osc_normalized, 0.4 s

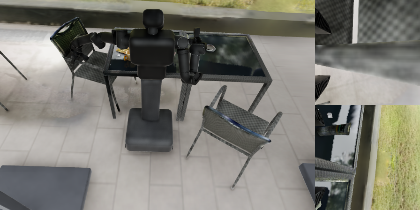R 368 -338 231, 92 25 -29, 26 -97 0, 94. L 330 794 -89, 25 37 -89, -93 36 -10, 72. Camera -1376 -23 1299, 64 -2 -76, 1 -100 4

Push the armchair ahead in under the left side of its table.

[0.000, 0.000, 0.000, 0.000, 0.000, 0.000, -1.00, 0.003, -0.033, -0.023, -0.015, 0.007, 0.001, 0.54]
